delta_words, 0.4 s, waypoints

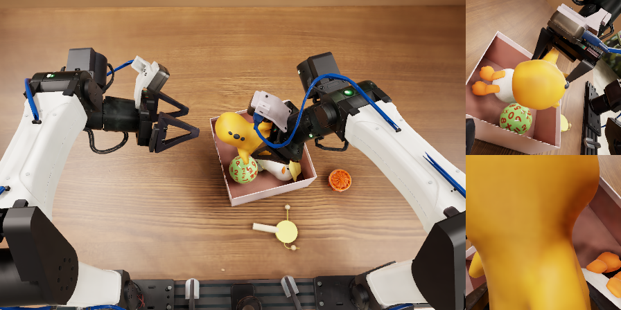R 60 644 234, -66 75 -3, 25 26 93, 57. L -82 567 250, 93 36 7, 30 -62 -73, 93. Camera 785, 1 95 31, 100 -1 0

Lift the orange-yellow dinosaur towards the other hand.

R left 16 up 16 tipaway 2 ccw 4 tipleft 4 close 40 L right 0 tipaway 0 open 1
